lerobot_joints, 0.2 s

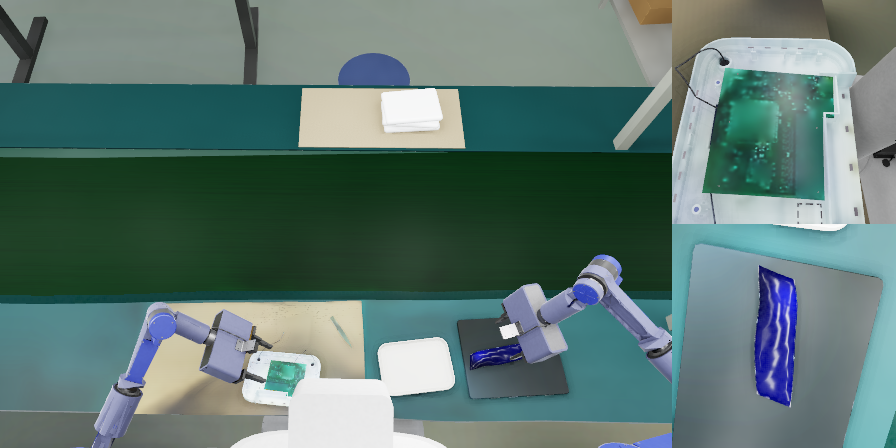R joints -44 26 54 -120 85 94 -59, 346 -387 196, -7 25 -97, 97 24 0, 82. L joints 62 78 -68 -102 -69 98 47, 296 195 125, -23 -75 -62, -96 7 27, 82. Camera 44 -2 1351, 46 2 -89, 2 -100 -1
{"right_j1.pos": -44.2, "right_j2.pos": 25.7, "right_j3.pos": 54.5, "right_j4.pos": -120.2, "right_j5.pos": 85.3, "right_j6.pos": 94.3, "right_j7.pos": -59.2, "right_grip.pos": 100, "left_j1.pos": 62.3, "left_j2.pos": 78.4, "left_j3.pos": -68.3, "left_j4.pos": -102.1, "left_j5.pos": -69.4, "left_j6.pos": 97.5, "left_j7.pos": 47.1, "left_grip.pos": 100}

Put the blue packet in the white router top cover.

{"right_j1.pos": -44.3, "right_j2.pos": 25.7, "right_j3.pos": 54.6, "right_j4.pos": -120.2, "right_j5.pos": 85.3, "right_j6.pos": 94.3, "right_j7.pos": -59.2, "right_grip.pos": 100, "left_j1.pos": 62.3, "left_j2.pos": 78.4, "left_j3.pos": -68.3, "left_j4.pos": -102.1, "left_j5.pos": -69.4, "left_j6.pos": 97.5, "left_j7.pos": 47.1, "left_grip.pos": 100}
